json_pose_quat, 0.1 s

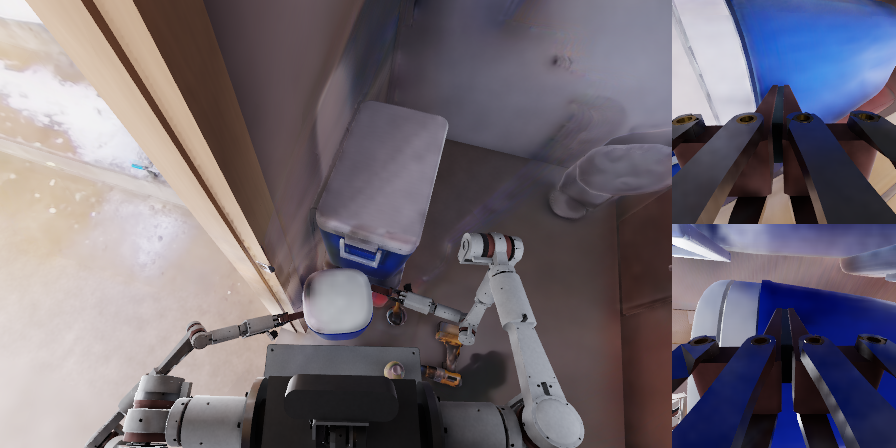R 393 -110 548, 34 94 -9, 7 -13 -99, 0. L 296 147 552, 34 -81 -47, -6 48 -87, 0. Camera 41 -2 1716, 46 3 -89, 2 -100 -2
{"right": {"position": [0.393, -0.110, 0.548], "rotation": [0.655, -0.734, 0.088, -0.154], "gripper": 0.000}, "left": {"position": [0.296, 0.147, 0.552], "rotation": [0.135, -0.114, 0.851, -0.495], "gripper": 0.000}}

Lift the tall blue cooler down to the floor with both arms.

{"right": {"position": [0.391, -0.107, 0.544], "rotation": [0.657, -0.733, 0.087, -0.151]}, "left": {"position": [0.297, 0.145, 0.550], "rotation": [0.137, -0.118, 0.850, -0.495]}}
